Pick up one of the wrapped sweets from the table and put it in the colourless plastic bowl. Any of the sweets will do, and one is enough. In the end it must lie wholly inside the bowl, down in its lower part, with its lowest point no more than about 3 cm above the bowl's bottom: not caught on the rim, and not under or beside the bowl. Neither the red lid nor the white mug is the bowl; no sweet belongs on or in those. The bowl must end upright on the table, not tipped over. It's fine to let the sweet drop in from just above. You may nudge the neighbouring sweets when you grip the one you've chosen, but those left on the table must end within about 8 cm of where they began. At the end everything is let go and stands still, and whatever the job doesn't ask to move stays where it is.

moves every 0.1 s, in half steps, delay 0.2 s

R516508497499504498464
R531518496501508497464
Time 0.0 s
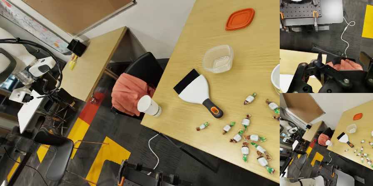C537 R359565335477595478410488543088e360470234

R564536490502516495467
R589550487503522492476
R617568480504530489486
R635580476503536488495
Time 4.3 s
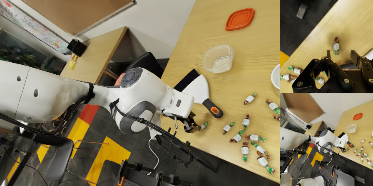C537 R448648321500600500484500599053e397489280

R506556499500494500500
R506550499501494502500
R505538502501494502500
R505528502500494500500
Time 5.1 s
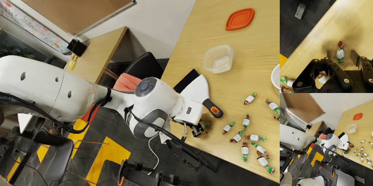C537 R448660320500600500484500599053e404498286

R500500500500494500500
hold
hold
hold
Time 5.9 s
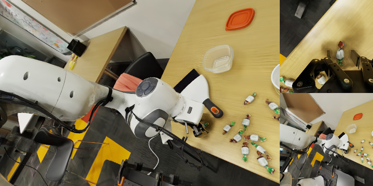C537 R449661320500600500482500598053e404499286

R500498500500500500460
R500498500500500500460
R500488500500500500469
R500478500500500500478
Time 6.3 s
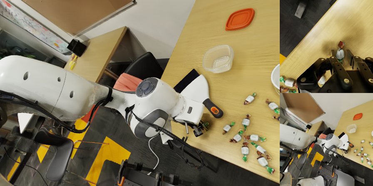C537 R449661320500600500482500598027e404498286

R503448505500500500484
R504420509500500500484
R515382526498500501484
R524356542
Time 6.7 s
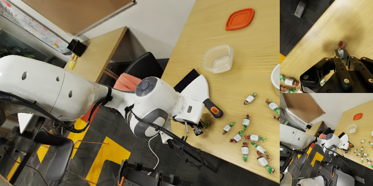C537 R449659321501600500482500598016e403497286

R539356568
R553368588
R567402603
R577434612494504501490
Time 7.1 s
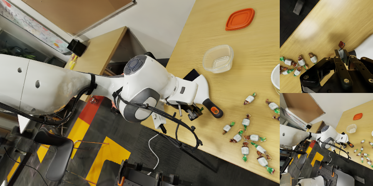C537 R454642330500600502480498598016e397490282

R587466618494504501490
R594492624491504500490
R596516623491504500490
R595532621490506498490
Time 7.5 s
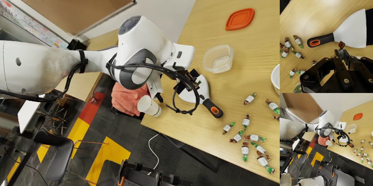C537 R464629348499600504480496598016e396491283

R588540611490506498490
R580542604491506500490
R571538588493504499490
R563534577493506499490
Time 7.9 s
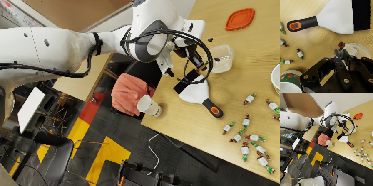C537 R474630364499600503480497598016e402501292

R554528558493506499490
R547524544493506499490
R541518530496506500490
R533514518496506500490
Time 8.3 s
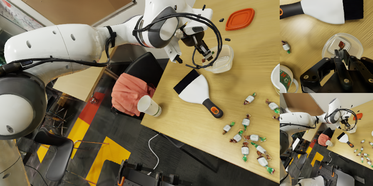C537 R482635378500600502479498598016e406516299

R523508507496508500490
R515504499494508501490
R511502495494508501490
R510500493494506501490
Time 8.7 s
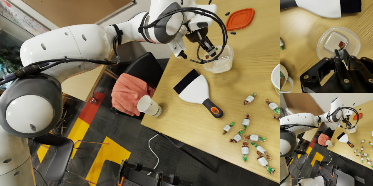C537 R485637381500600502478498598016e408522301

R509500491496506500490
R508502489496506500490
R508502489496506500490
R506502493
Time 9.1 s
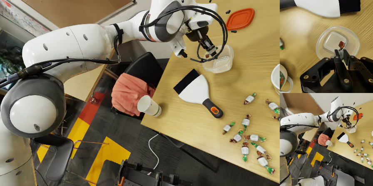C537 R486636382500600502479498598016e409523301

R503500496
hold
hold
hold
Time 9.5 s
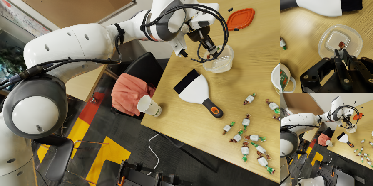C537 R487637381500600500482500598016e410524301

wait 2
R500512500
R499526503
R500548504
R502566508
R502570510
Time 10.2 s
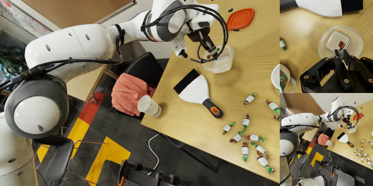C537 R486638381499600499482501598016e410525301

R508568512
R510554513
R510542513
R510526513
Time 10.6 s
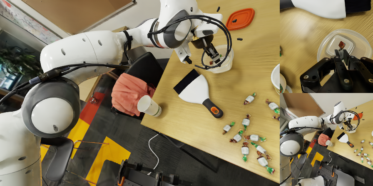C537 R485648380498600498482502598016e411531303

R510516513
R508508512
R508504512
R507502510
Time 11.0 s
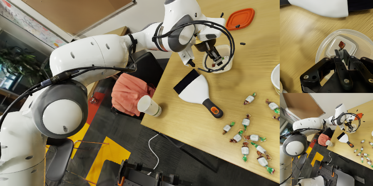C537 R485652380499600498481502598016e411534303

R507502510
R506504508
R506504508
R503504507
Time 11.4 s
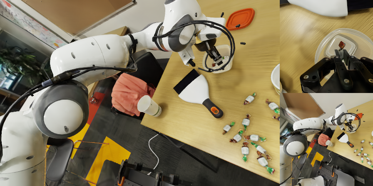C537 R486652381499600498481502598016e411535303

R503502505
hold
hold
hold
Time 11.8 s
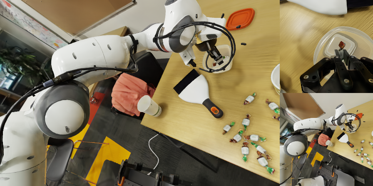C537 R486653381500600499482501598016e412535303

R498498501500500500526
R498498501500500500526
R497474499500500500526
R497448499500500500517
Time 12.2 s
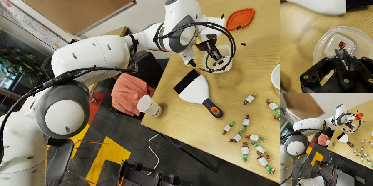C537 R487653382500600500482500598016e412535303

R496404497500500500508
R495368494
R489348485
R482342475493500503500
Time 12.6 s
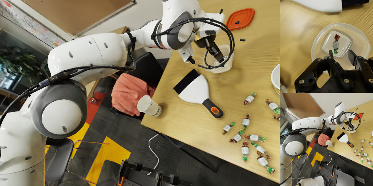C537 R488647384501600502482498598042e411533303

R479388470491498504500
R479436466490498502500
R479478466490498502500
R482500467489498501500
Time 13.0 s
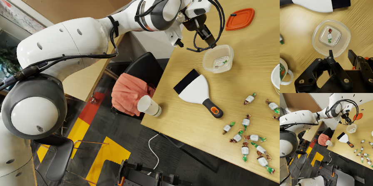C537 R489626386500600504482496598042e410523300

R483502468491498500500
R487496473491498500500
R490490478493498499500
R492488484
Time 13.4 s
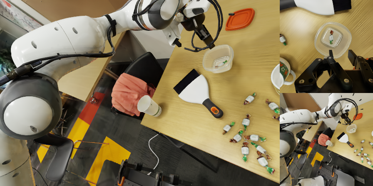C537 R487626384499600502482498598042e409521300

R495488489
R497494493
hold
hold
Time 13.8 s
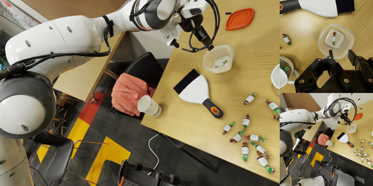C537 R486625382500600500482500598042e408519300

R504504503
R504504503
R504502505
R504502505
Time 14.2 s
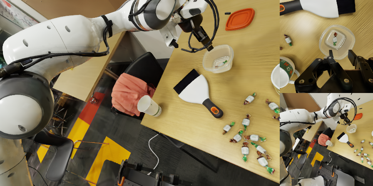C537 R486625381500600499482501598042e407518300

R504502505
R504502505
R504502505
R504502505
R504502505
R504502505
R504504505
R504504503
R504504503
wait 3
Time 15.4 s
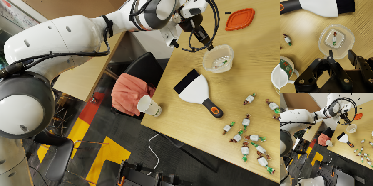C537 R486625382500600499481501598042e408519300

hold
hold
hold
hold
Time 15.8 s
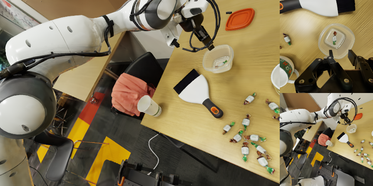C537 R487625382500600499482501598042e408519300

hold
hold
hold
hold
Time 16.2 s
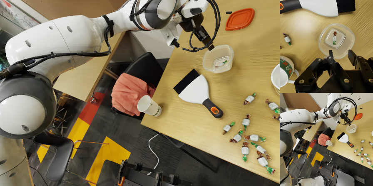C537 R487625382500600499482501598042e408519300

hold
hold
hold
hold
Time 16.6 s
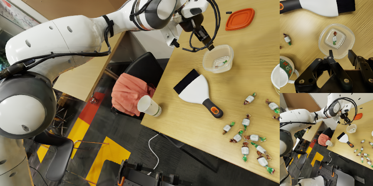C537 R487625382500600499482501598042e408519300

hold
hold
hold
hold
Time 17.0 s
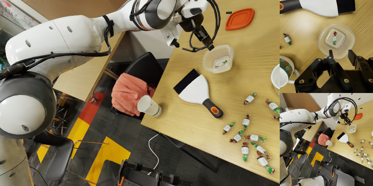C537 R487625382500600499482501598042e408519300

done
